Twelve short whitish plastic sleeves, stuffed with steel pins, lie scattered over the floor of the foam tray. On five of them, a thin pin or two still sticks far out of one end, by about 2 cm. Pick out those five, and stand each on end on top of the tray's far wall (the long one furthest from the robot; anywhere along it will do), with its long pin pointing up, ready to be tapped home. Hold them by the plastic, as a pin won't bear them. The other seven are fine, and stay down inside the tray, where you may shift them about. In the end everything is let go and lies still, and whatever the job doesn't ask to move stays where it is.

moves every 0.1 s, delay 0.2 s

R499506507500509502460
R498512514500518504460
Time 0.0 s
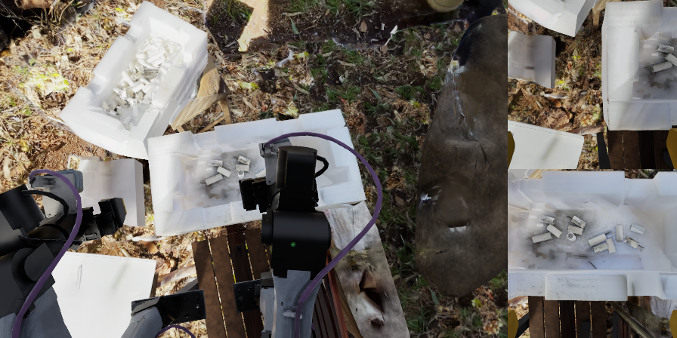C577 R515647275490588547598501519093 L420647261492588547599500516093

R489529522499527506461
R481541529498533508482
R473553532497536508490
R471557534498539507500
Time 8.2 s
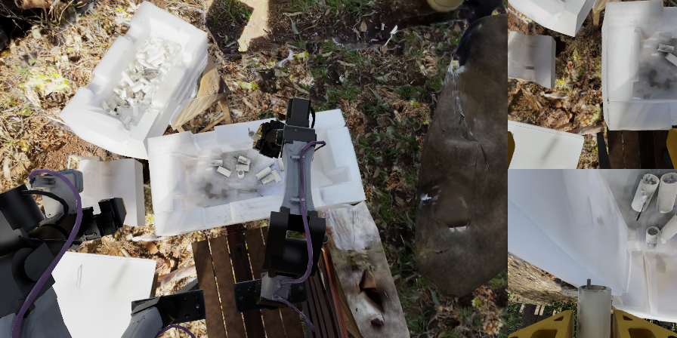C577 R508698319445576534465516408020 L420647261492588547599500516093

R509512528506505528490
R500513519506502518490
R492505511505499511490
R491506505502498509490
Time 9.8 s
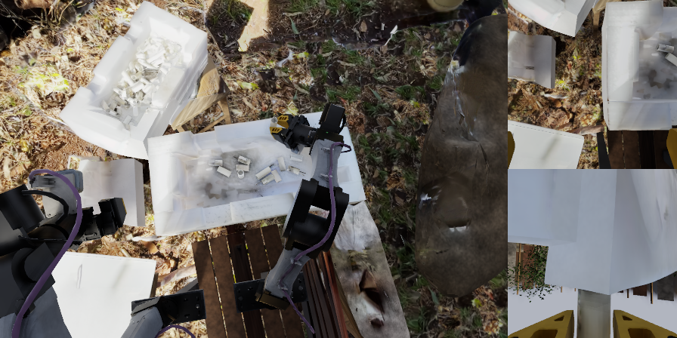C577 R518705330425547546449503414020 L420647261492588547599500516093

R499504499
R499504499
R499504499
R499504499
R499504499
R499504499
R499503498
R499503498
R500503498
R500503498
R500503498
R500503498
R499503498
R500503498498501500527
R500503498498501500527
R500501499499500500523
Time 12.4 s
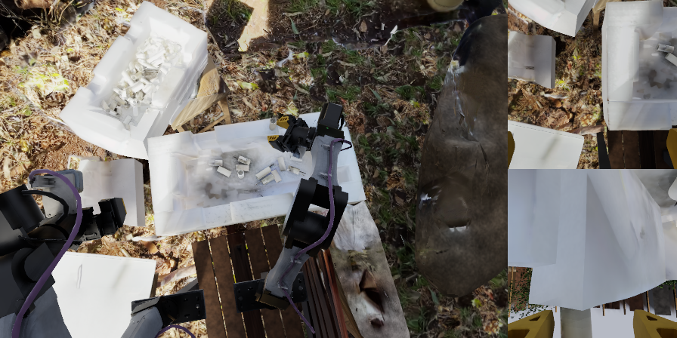C577 R519709325431562537451497413046 L420647261492588547599500516093

R551473472492495443500
R543479481497491446500
R539493482497490449500
R531511481495491459500
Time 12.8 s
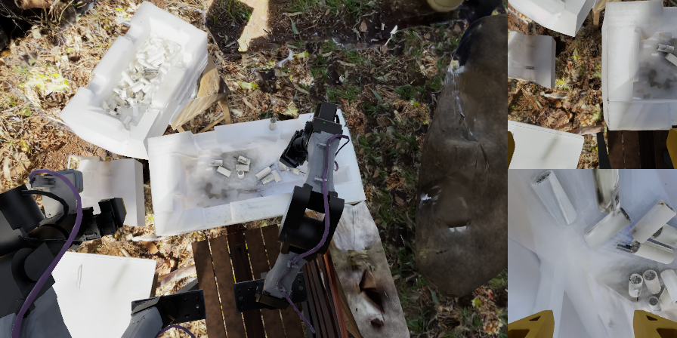C577 R531715310473596510452495412046 L420647261492588547599500516093

R525518489497491468500
R519513505503494482500
R512514513505498494500
R509506518508500500500
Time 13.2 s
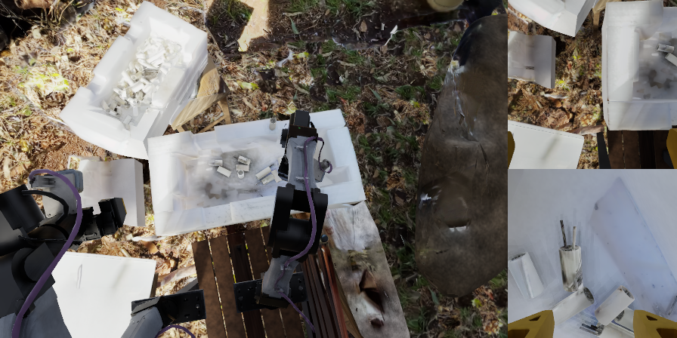C577 R535724298510599489463494407046 L420647261492588547599500516093

R507498520510501502500
R507489522512501501500
R507487522513501501500
R507487522513501501500
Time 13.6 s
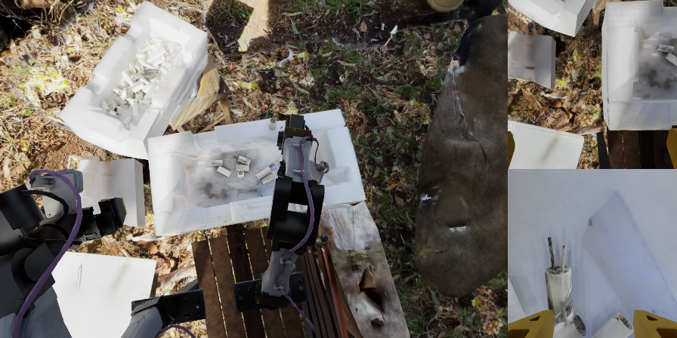C577 R536730296514598484465490407046 L420647261492588547599500516093

R507487522512501501500
R505487520511501501500
R505487516510501502500
R503487514508501502500
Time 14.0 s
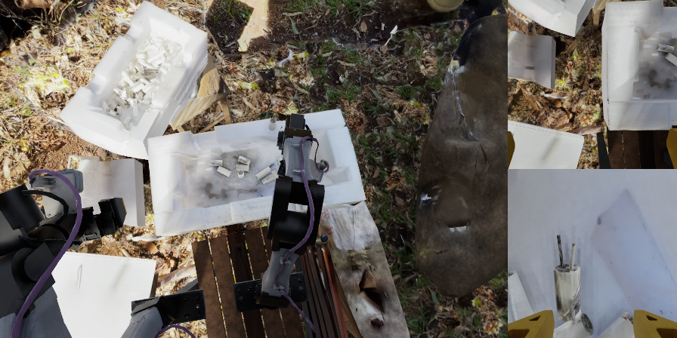C577 R536730298514598487466493406046 L420647261492588547599500516093

R501488510506501502500
R498491506504500501500
R497495504
R498498502
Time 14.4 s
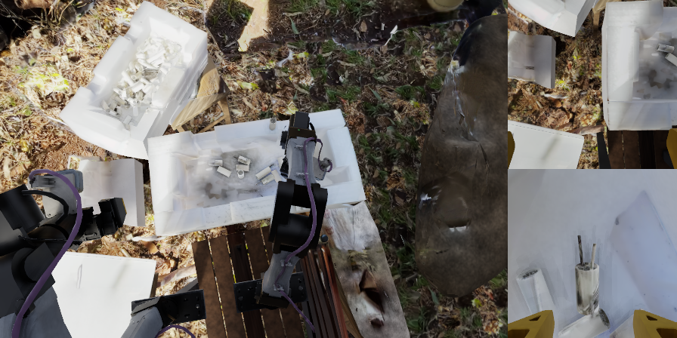C577 R538728301514599493465499407046 L420647261492588547599500516093

hold
hold
hold
R500510501500500500483
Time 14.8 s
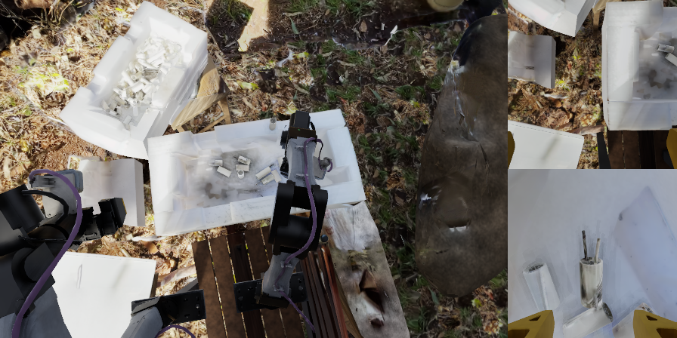C577 R537727301513599495464500407046 L420647261492588547599500516093

R501518501500500500483
R501524501500500500491
R500524498
R499528494496500501500
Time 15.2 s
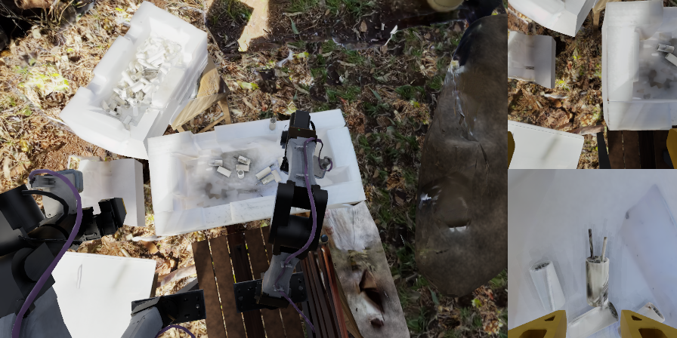C577 R538727303513599498465503407030 L420647261492588547599500516093

R499531491495500501500
R499534489494500501500
R499535487493500501500
R499534488493500501500
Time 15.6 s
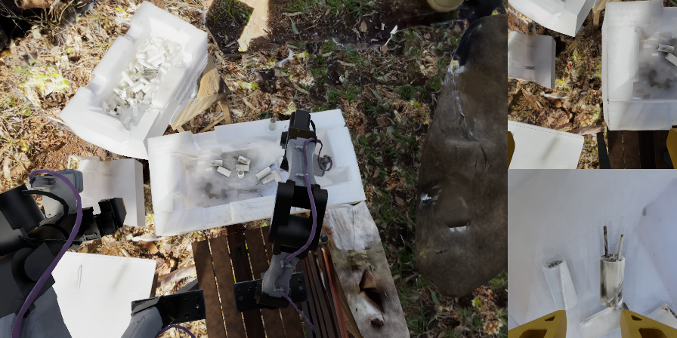C577 R538728305514599501465506407030 L420647261492588547599500516093

R499533488493500501500
R498533488493500501500
R498531487493500501500
R498529486493500501500
